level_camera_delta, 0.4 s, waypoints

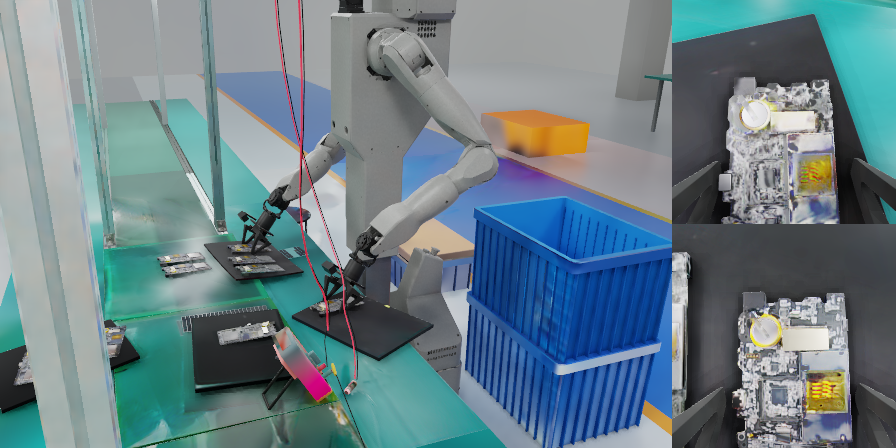R -323 860 2104, -55 79 -28, -46 -1 89, 89. L -5 871 1676, -51 79 -33, -54 0 84, 90. Base. Camera 895, 0 34 94, 100 0 0

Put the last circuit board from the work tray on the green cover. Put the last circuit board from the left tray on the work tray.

R500501500500500499481 L501500499500499500481 B500500500
